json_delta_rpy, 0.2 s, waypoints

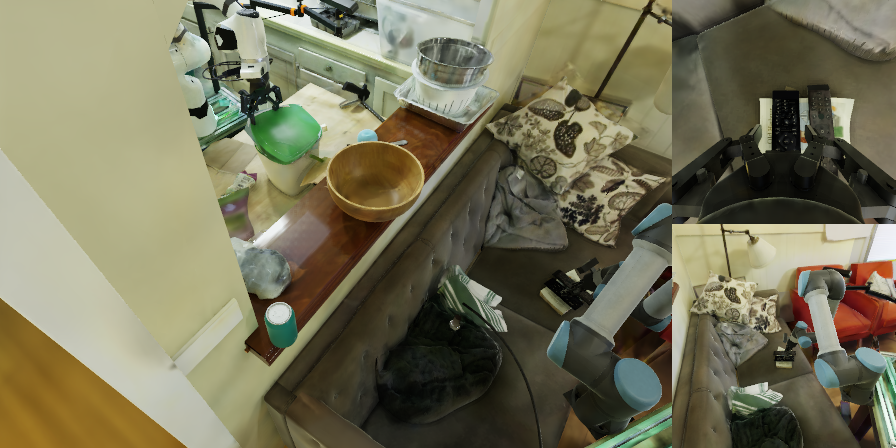R 410 -386 199, 35 14 -92, 18 -98 -8, 67. Camera -43 844 1726, 58 -24 -78, -38 -92 0

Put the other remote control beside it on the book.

{"arm": {"position": {"x": -7.2, "y": -4.3, "z": 18.0}, "rotation": {"roll": -0.5, "pitch": 0.2, "yaw": 0.0}, "grip": 0.99}}
